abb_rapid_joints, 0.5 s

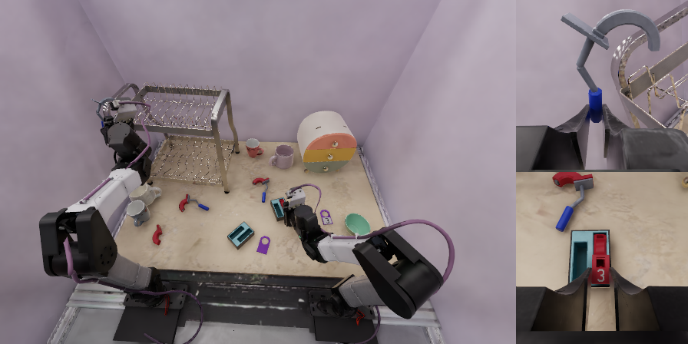R joints 33 83 18 42 14 6, 316 -143 63, 88 28 -39, 31 -95 1, 22. L joints 6 88 66 38 -47 35, 424 488 371, 58 80 18, 79 -48 -39, 15. Camera -91 -47 801, 63 4 -78, 4 -100 -1
T_ROB_R: MoveAbsJ [33.0,83.3,18.0,41.9,14.2,5.6], vmax, fine, tool0;
T_ROB_R: g_MoveTo 22.1;
T_ROB_L: MoveAbsJ [6.3,88.5,66.3,38.2,-46.9,34.9], vmax, fine, tool0;
T_ROB_L: g_MoveTo 14.7;

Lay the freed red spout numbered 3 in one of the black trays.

T_ROB_R: MoveAbsJ [33.5,84.9,16.2,44.4,14.9,5.1], vmax, fine, tool0;
T_ROB_R: g_MoveTo 11.2;
T_ROB_L: MoveAbsJ [6.3,88.5,66.3,38.1,-46.9,34.9], vmax, fine, tool0;
T_ROB_L: g_MoveTo 0.0;
